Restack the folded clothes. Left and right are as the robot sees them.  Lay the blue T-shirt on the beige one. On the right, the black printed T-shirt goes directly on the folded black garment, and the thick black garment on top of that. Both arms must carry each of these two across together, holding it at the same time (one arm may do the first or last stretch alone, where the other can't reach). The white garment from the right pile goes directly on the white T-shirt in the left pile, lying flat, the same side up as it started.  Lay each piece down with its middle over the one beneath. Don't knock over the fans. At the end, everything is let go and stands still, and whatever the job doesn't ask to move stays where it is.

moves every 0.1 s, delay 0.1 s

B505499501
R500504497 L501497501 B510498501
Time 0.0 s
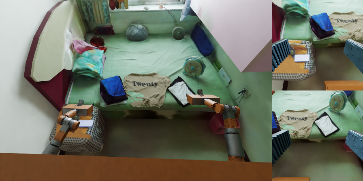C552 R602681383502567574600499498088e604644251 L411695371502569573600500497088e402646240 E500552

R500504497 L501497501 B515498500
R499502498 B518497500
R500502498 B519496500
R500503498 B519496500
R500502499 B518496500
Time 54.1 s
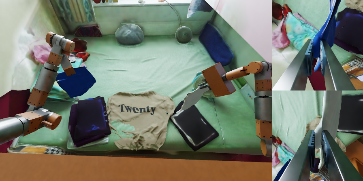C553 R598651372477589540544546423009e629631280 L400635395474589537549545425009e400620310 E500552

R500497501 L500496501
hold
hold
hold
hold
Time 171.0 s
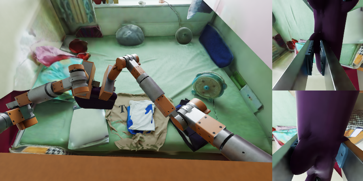C553 R451653360453587515494513401035e541609298 L439639361481586547486545412009e387615312 E500552

R514498504 L513498503e525520493
R514498503501500498490 L515500501499499498492
R514499503 L514499503499500498492
R514498504500500498490 L513499503e520511496
R509499503 L508499502e519514493
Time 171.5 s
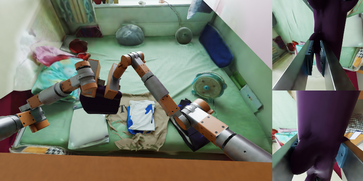C553 R457652361456588515495514401034e545610299 L445638362483587547487545412009e396618311 E500552

R509499503 L508500501500500498492
R512498503500501499490 L511499502
R513498503500500498490 L512499503500500498492
R514498504 L513499504e520508496
R514498504500501498490 L513498503500500498492e522509494
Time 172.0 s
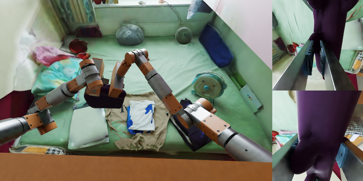C553 R463651363458589515496514401034e547611300 L451637364486587547488545412009e403621310 E500552

R514499503e502502499 L514500501
R514498504500501498490 L513499503500500498492
R510499503 L509499503
R510498503 L509499502e515504497
R513498503500500499490 L512499503500500498492e518505496
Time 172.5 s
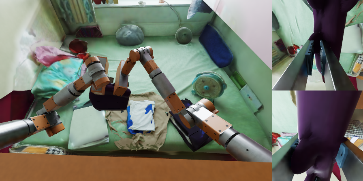C553 R469650364460591515496515401034e550612301 L457637365488588547489546412009e410623308 E500552

R515499504500500498490 L514499503
R514499504500500498490 L513499503500499498492
R514498504500500498490 L513498503
R514498503500501498490e501501499 L512498503500500498492
R514498503e500502499 L512498503
